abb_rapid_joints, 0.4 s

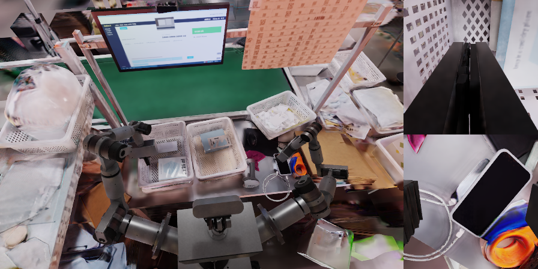R joints 125 -47 -67 -112 66 138 -1, 344 -449 185, 20 3 -98, 60 -79 10, 72. L joints -73 75 -102 109 -2 56 -28, 369 326 221, -15 -1 -99, 5 -100 0, 1. Camera -182 48 1290, 55 -3 -84, -10 -99 -3
T_ROB_R: MoveAbsJ [125.4,-46.9,-66.5,-111.7,66.5,138.0,-0.9], vmax, fine, tool0;
T_ROB_R: g_MoveTo 71.8;
T_ROB_L: MoveAbsJ [-72.6,75.5,-102.4,109.5,-2.0,55.5,-27.7], vmax, fine, tool0;
T_ROB_L: g_MoveTo 1.2;

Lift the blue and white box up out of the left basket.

T_ROB_L: MoveAbsJ [-66.6,73.3,-99.1,112.5,-0.6,47.6,-23.3], vmax, fine, tool0;
T_ROB_L: g_MoveTo 0.0;
